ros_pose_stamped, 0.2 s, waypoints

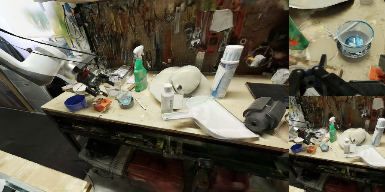R 491 -254 89, 17 -81 -56, -98 -10 -15, 88. Camera 66 -585 378, 78 27 -56, 28 -96 -8
pose: {position: {x: 0.4912, y: -0.2543, z: 0.0893}, orientation: {x: 0.631, y: -0.616, z: 0.390, w: 0.264}}
gripper: {position: 0.0879}

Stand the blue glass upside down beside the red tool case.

pose: {position: {x: 0.4840, y: -0.2661, z: 0.0937}, orientation: {x: 0.690, y: -0.518, z: 0.421, w: 0.280}}
